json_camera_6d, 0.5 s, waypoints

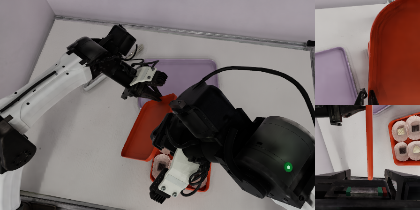R 20 77 456, -47 12 87, 78 52 35, 60. L 0 -22 626, 78 50 38, -38 85 -35, 2. Camera 758, -1 -37 -93
{"right": {"position": [0.020, 0.077, 0.456], "rotation": [0.415, -0.843, 0.344, 0.778, 0.524, 0.346], "gripper": 0.060}, "left": {"position": [0.000, -0.022, 0.626], "rotation": [0.499, -0.132, -0.856, -0.381, 0.854, -0.354], "gripper": 0.002}}

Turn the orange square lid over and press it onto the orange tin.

{"right": {"position": [-0.005, 0.090, 0.486], "rotation": [0.375, -0.854, 0.361, 0.787, 0.499, 0.362], "gripper": 0.060}, "left": {"position": [0.002, -0.027, 0.609], "rotation": [0.458, -0.133, -0.879, -0.391, 0.858, -0.333], "gripper": 0.000}}
